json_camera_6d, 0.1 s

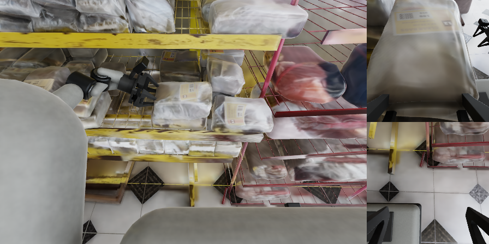R 343 369 643, 0 9 100, 100 -1 0, 89. L -82 -88 623, 90 33 28, -5 73 -68, 61. Base. Camera 505, 0 -69 -73
{"right": {"position": [0.343, 0.369, 0.643], "rotation": [-0.005, -0.996, 0.091, 1.000, -0.006, -0.002], "gripper": 0.089}, "left": {"position": [-0.082, -0.088, 0.623], "rotation": [0.431, -0.600, -0.675, -0.051, 0.730, -0.681], "gripper": 0.061}, "base": [0.000, 0.000, 0.000]}

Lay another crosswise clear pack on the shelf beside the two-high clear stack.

{"right": {"position": [0.343, 0.370, 0.643], "rotation": [-0.006, -0.996, 0.092, 1.000, -0.006, -0.001], "gripper": 0.089}, "left": {"position": [-0.078, -0.087, 0.623], "rotation": [0.430, -0.600, -0.675, -0.051, 0.730, -0.681], "gripper": 0.020}, "base": [0.000, 0.000, 0.000]}
